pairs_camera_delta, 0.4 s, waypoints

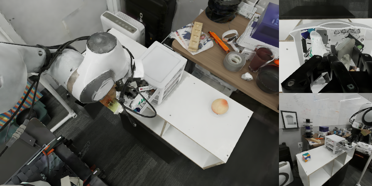R -56 1 752, 9 35 93, -77 -57 29, 34. Camera 848, -1 -46 -89

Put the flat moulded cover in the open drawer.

position x=+5 y=+13 z=+31 rotation rx=-0.2 ry=+0.4 rz=-0.3 grip=-33
